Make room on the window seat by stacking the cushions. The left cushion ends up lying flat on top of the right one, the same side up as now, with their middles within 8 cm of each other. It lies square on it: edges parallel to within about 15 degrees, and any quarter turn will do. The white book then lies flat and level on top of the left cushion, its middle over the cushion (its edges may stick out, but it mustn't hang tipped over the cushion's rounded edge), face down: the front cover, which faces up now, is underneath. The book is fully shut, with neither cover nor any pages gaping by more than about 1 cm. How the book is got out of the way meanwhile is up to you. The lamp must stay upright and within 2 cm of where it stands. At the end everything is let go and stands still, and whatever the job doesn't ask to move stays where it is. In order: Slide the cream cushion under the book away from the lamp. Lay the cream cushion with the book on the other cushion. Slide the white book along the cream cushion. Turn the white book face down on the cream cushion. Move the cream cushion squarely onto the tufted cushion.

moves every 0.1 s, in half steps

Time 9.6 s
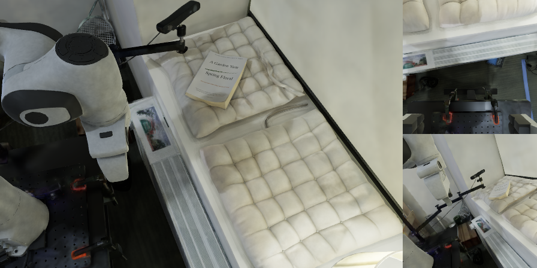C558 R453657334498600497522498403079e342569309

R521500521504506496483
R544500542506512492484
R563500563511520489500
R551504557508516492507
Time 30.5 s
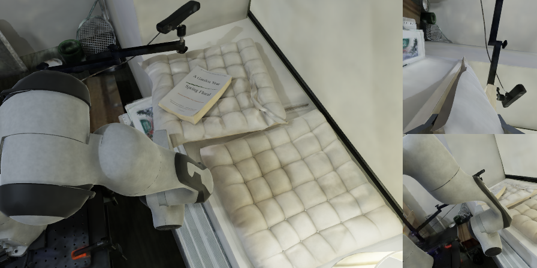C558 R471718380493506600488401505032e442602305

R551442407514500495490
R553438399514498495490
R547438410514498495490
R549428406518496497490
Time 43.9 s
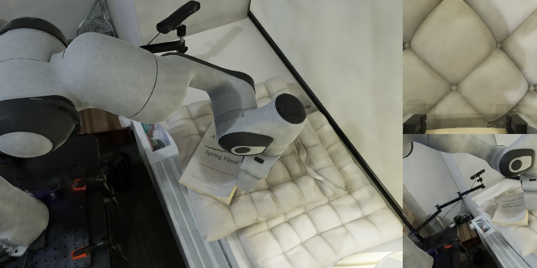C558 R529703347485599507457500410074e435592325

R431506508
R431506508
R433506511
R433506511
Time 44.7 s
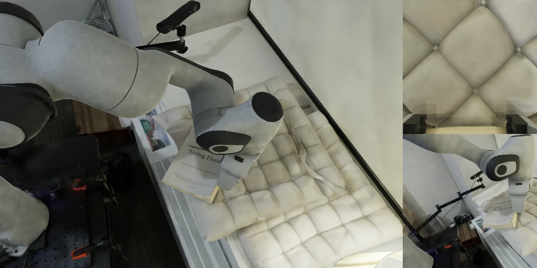C558 R519702348485599507458500409075e428585325

R512426503510504501496
R510410499516504501500
R490406493532506500488
R471408488544506498494
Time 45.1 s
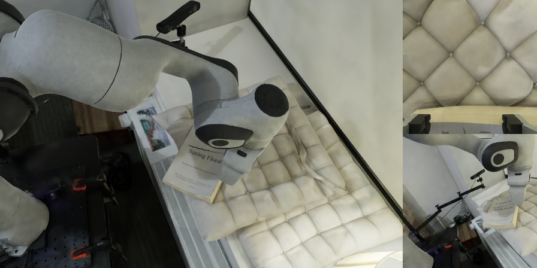C558 R520690348488598515455509411062e423581323

R443422483548506495495
R421432478547506490505
R423450482537504490500
R419460484533506486500
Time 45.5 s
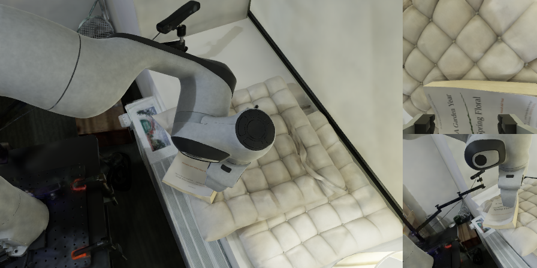C558 R512681344493593537453529417059e412573318

R415466484531508482500
R417470484531510482500
R411470477529512479500
R409468473527512477500
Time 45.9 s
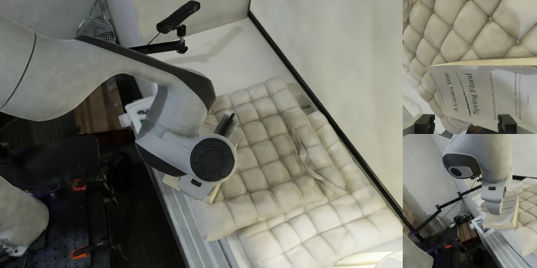C558 R500677341502586550451545425059e400568317

R411468475525514475500
R409470473523516473500
R413472475523516473500
R419472476521514475500
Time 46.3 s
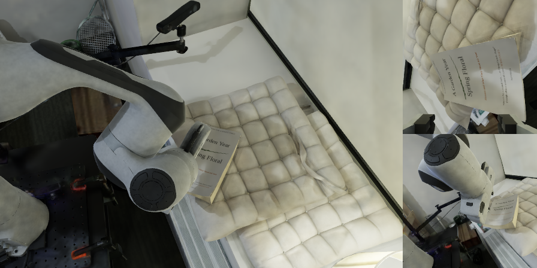C558 R487675337515579559451558435059e386564317

R439474481515512479500
R453474484513512481500
R467476488513510483500
R472476491511510483500
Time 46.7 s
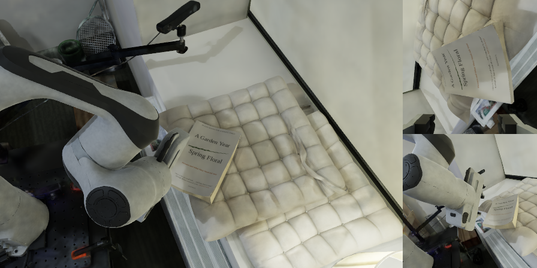C558 R479674334525575562452565441059e375563318

R480478493511508485500
R486478495509508484500
R490478495509506486500
R492478496509506486500
